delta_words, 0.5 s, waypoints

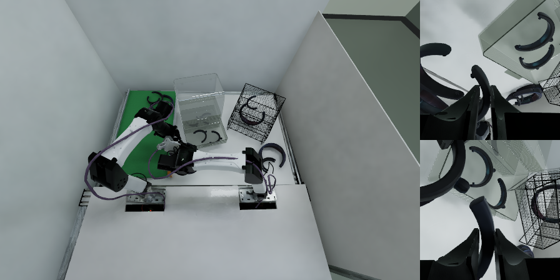R -57 742 351, -2 53 84, 53 -71 46, 14. L -142 762 412, 18 96 20, 42 -26 87, 10. Camera 964, 3 88 47, 100 -4 0

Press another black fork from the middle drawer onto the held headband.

R left 1 cw 1 tipleft 1 close 14 L right 1 near 1 tipnear 1 ccw 1 tipright 1 close 10
